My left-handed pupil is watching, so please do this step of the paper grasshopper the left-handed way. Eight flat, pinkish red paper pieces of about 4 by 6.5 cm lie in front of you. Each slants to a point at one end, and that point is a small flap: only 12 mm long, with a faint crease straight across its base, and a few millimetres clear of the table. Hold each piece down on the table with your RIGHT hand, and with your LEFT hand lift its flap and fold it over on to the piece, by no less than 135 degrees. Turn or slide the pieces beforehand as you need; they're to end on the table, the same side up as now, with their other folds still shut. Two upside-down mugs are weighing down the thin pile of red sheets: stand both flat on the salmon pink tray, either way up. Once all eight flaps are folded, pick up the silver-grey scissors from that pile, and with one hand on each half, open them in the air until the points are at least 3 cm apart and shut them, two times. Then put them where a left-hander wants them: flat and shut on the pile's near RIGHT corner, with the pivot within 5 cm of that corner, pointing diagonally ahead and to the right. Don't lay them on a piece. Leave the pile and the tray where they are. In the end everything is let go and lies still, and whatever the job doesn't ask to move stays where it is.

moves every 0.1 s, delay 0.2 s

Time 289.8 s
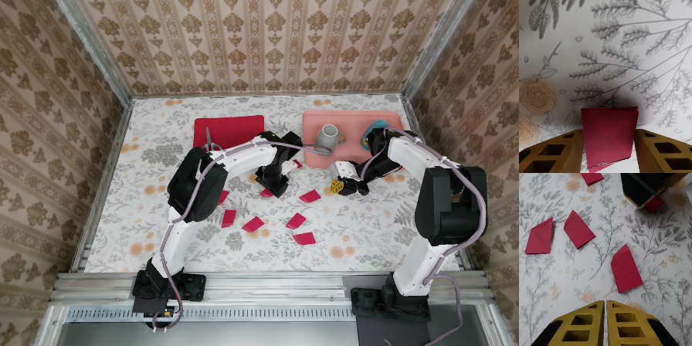C560 R549694344431571486481500598000 L504712354499600499574500433036

hold
hold
hold
hold
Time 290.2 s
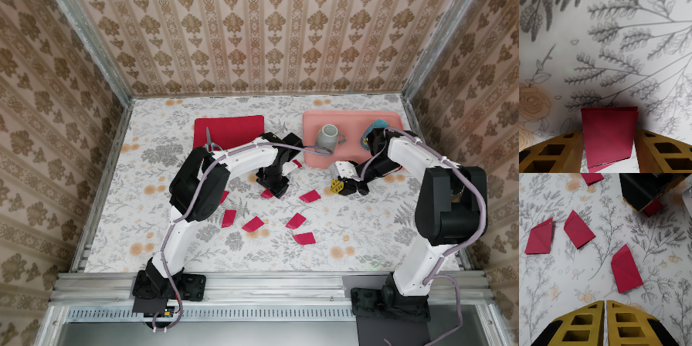C560 R549694344431571486481500598000 L504714354499600499574500433036

L500499500500500500514
L500499500500500500511
L500499500500500500505
hold
hold
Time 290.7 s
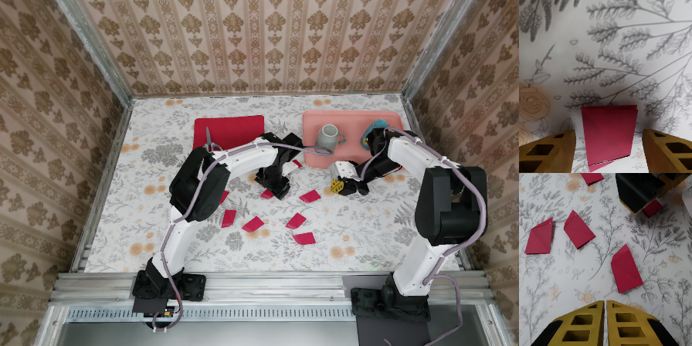C560 R549694344431571486481500598000 L504714354499600499574500433047

hold
L500491500
L500483500
L500474500
L500465500
L508468511502504497500
L516474521504508494500
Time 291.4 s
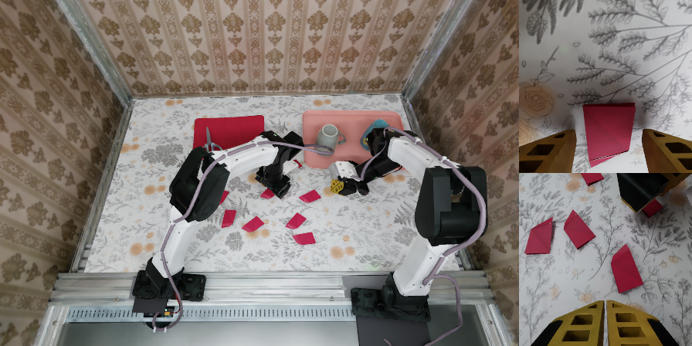C560 R549694344431571486481500598000 L505711354499600499574500433047

L516482522504509494500
L517492526504511494505
L518498528504513494505
L517497527503512494500
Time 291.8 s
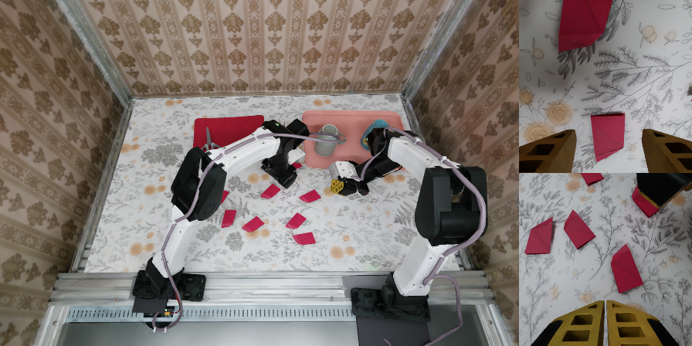C560 R549694344431571486481500598000 L511704360505600506571500430048

L518494529504511492500
L517492528504511491500
L516493526504510492500
L514494523503509492500
